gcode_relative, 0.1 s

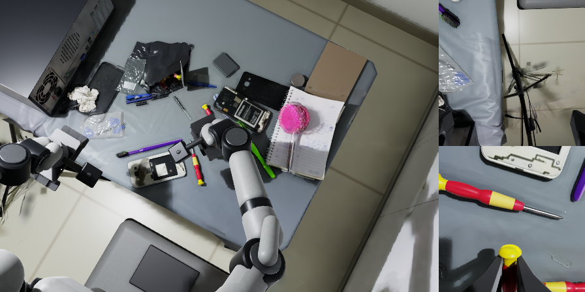R 454 25 57, -15 9 -98, 51 86 0, 11. L 241 269 192, -2 -1 -100, -100 2 2, 89. Camera 220 -161 1438, 18 11 -98, 49 -87 -1

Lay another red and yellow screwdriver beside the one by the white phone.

T1 G91 G1 X-5.3 Y-4.1 Z-0.8 A-0.5 B0.1 C7.6 S0.0
T2 G91 G1 X0.0 Y0.0 Z0.0 A0.0 B0.0 C0.0 S89.1
